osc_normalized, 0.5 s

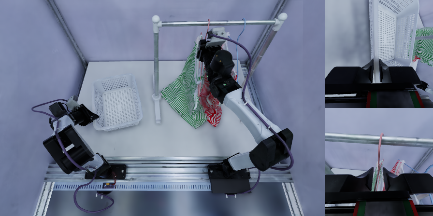R 443 -161 442, 98 10 16, 9 -99 6, 30. L 277 389 95, 71 -29 -64, 19 -80 57, 14. Camera -175 3 951, 51 2 -86, 0 -100 -2

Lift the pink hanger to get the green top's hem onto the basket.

[0.000, 0.001, 0.005, 0.007, 0.000, 0.004, 0.80, 0.003, 0.001, 0.008, 0.001, 0.004, 0.005, 1.00]
